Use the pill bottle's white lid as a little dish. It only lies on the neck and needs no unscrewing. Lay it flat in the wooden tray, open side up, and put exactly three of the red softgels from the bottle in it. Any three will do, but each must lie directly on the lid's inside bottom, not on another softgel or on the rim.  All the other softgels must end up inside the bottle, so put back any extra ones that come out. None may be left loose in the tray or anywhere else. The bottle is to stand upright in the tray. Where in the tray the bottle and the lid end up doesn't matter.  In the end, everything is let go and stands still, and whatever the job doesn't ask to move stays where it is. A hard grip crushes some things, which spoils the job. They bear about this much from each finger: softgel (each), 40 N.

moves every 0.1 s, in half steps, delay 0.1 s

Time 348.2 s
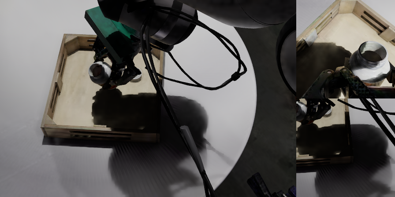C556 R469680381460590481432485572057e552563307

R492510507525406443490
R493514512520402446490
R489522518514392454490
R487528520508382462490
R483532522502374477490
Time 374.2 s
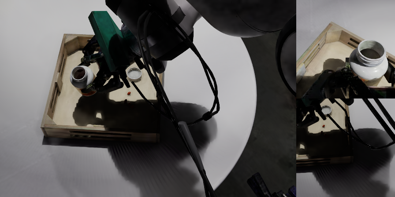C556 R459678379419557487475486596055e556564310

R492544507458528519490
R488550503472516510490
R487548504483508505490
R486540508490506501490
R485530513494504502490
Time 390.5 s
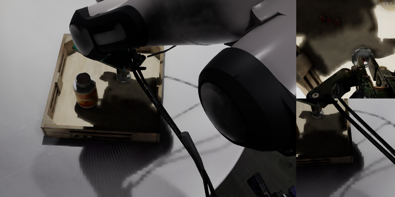C556 R483695399501600500414501552027e539574309

R500498494500492500500
R501496489500482500500
R503492476500460500500
R506490463500438500500
R511486445502412499500
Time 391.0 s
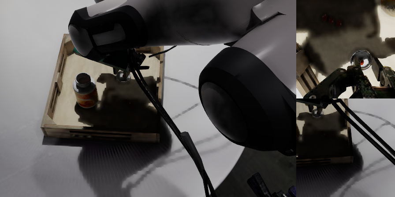C556 R481695396499600498405500531027e540572308

R518482432504394499500
R523480422506382498500
R526478417506378498500
R526484424506390498500
R526494432506404498500
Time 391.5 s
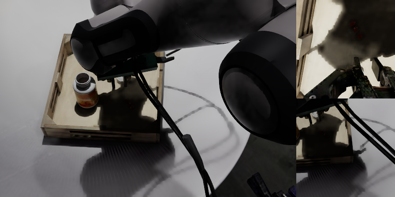C556 R481694386499600497406498466027e543568307

R525506449508430498500
R522516462507452496500
R520520475507472496500
R518518484507486496500
R514514492508492498500
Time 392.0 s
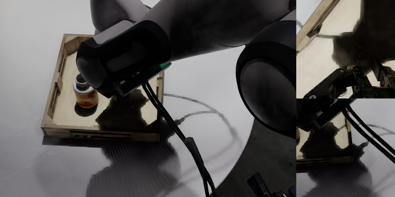C556 R483697380499600497421498439027e546565306

R513512494506494498500
R512510497506496498500
R512508499506496498500
R510506499506496498500
R510506499506496498500
R510506499506496498500
R510506499506498498500
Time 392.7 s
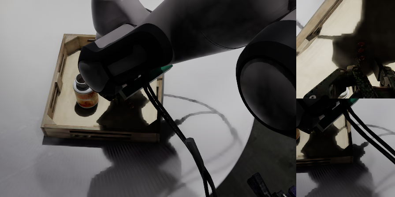C556 R483698380500600498422498438027e546565306

R510506497
R507502496
R503498497
R501496498
R501496498
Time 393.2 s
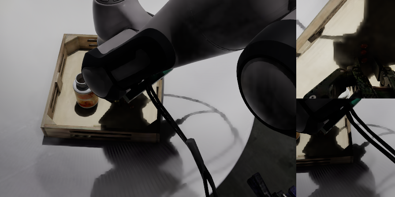C556 R484699380500600499423500437027e546565306

R501496498
R503496497
R503496497
R501496498
R502496499
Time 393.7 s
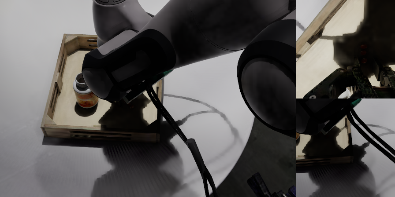C556 R484699379500600499422500438027e546565306

hold
hold
hold
hold
hold
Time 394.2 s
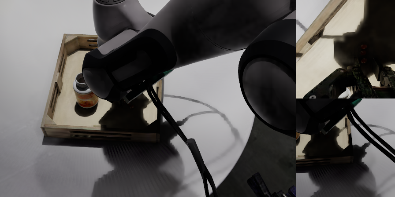C556 R484699379500600500422500438027e546564306

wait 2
R500500500500498500473
R501500498500498500473
R501500498500498500473
R499500498500498500490
R500500500500500500492
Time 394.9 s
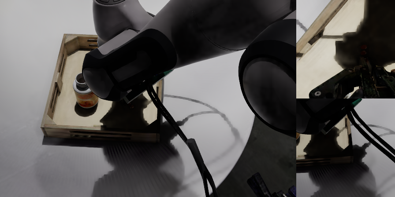C556 R484699379500600500422500438008e546564306

R500500500500500500492
R500494500500500500492
R500488500
R498478507
R497468511
R494464531
R491464548
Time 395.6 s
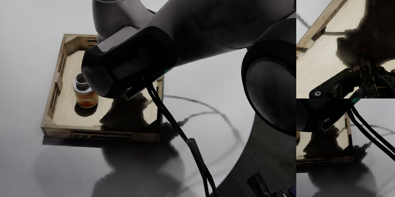C556 R484694381500600501422501438008e547563305

R483472572
R478484590
R474502591
R471524588
R474540568
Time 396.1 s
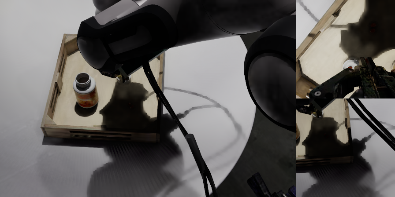C556 R484688391501600501421501439008e547565307

R475548551
R481544535
R484536525
R487526520
R487520518
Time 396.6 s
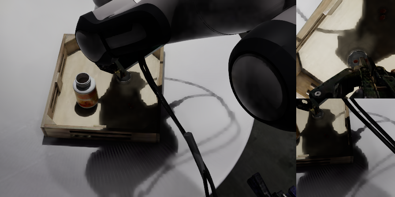C556 R482692395500600500421500439008e546571311

R489516518
R489516518
R488518516
R488518516
R488516516
R488510516
